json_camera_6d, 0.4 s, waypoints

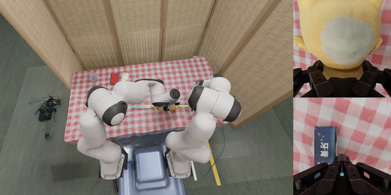R 479 21 1298, 4 48 88, 37 81 -46, 1. L 134 55 1251, -11 24 97, 19 96 -21, 70. Camera 1245, -2 -48 -88
{"right": {"position": [0.479, 0.021, 1.298], "rotation": [0.927, -0.345, 0.149, 0.374, 0.808, -0.456], "gripper": 0.001}, "left": {"position": [0.134, 0.055, 1.251], "rotation": [0.976, -0.157, 0.151, 0.188, 0.959, -0.213], "gripper": 0.070}}

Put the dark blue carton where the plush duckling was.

{"right": {"position": [0.470, 0.016, 1.304], "rotation": [0.931, -0.321, 0.175, 0.366, 0.811, -0.457], "gripper": 0.041}, "left": {"position": [0.130, 0.056, 1.244], "rotation": [0.976, -0.158, 0.150, 0.187, 0.961, -0.202], "gripper": 0.031}}
